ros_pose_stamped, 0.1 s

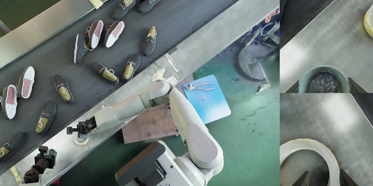R 521 196 38, 26 48 -84, 87 -49 -1, 35. L 508 387 97, 42 -41 -81, -70 -71 0, 51. Camera 158 -1 1404, 24 -19 -95, -62 -79 0
right_pose: {position: {x: 0.5214, y: 0.1957, z: 0.0382}, orientation: {x: -0.829, y: -0.483, z: -0.241, w: 0.148}}
right_gripper: {position: 0.0345}
left_pose: {position: {x: 0.5075, y: 0.3871, z: 0.0971}, orientation: {x: 0.879, y: -0.362, z: 0.288, w: 0.117}}
left_gripper: {position: 0.0511}

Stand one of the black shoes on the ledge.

right_pose: {position: {x: 0.5325, y: 0.1691, z: 0.0642}, orientation: {x: -0.840, y: -0.464, z: -0.242, w: 0.145}}
right_gripper: {position: 0.0400}
left_pose: {position: {x: 0.4996, y: 0.3512, z: 0.0997}, orientation: {x: 0.877, y: -0.363, z: 0.288, w: 0.123}}
left_gripper: {position: 0.0407}
